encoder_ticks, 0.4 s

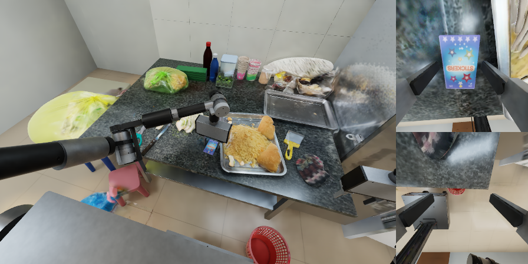R joints 128 -72 -84 -108 17 145 -2, 464 -424 103, 3 -2 -100, 2 -100 2, 82. L joints -137 -94 154 -73 -40 98 -55, 614 90 14, 0 0 -100, -14 -99 0, 62. Torso joints 530. Base. Head 16 50. Camera 141 20 658, 63 19 -75, 28 -96 0
3500,1226,1091,819,2243,3694,2020,82,487,975,3800,1217,1592,3168,1423,62,530,0,0,2048,2230,2615

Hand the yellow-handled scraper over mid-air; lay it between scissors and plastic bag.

3500,1226,1091,819,2243,3694,2020,82,510,977,3762,1083,1623,3256,1445,60,530,0,0,2048,2229,2615
